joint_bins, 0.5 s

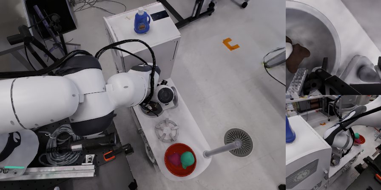R joints -5 98 23 -64 23 168 9, 637 186 34, 16 44 -88, 61 65 44, 83. Camera 379 -239 1046, 14 39 -91, 94 -34 0

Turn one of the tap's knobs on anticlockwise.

118 127 133 112 120 163 98 222
